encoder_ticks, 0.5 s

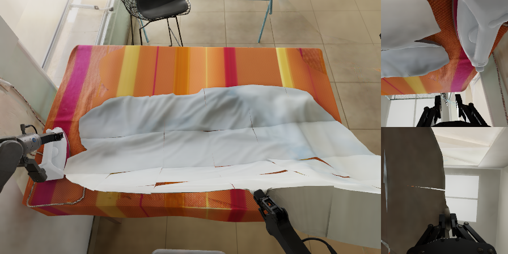R joints 165 90 -81 -135 32 37 73, 258 -180 477, 88 43 -21, 18 11 98, 9. L joints -134 72 124 -84 57 -62 -26, 539 458 185, 58 2 -81, -5 100 -1, 24. Camera 130 -58 1013, 47 3 -88, 2 -100 -3
3920,3067,1122,508,2409,2467,2873,9,522,2870,3456,1098,2692,1347,1747,24

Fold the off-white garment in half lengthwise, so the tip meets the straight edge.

3932,3048,1161,535,2377,2409,2833,0,514,2868,3467,1098,2692,1349,1750,26
